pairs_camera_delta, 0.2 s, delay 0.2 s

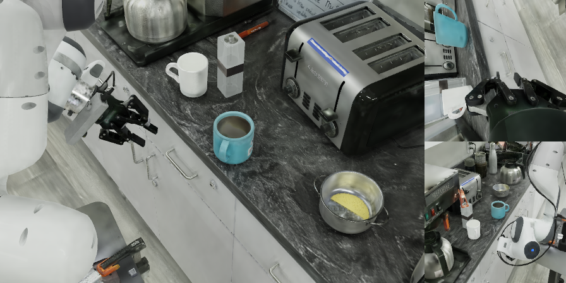R -154 -14 1272, 76 49 42, -65 60 46, 46. Camera 888, 0 -67 -74

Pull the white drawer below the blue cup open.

position x=+9 y=+25 z=+24 rotation rx=-7.9 ry=-1.2 rz=-6.8 grip=+1
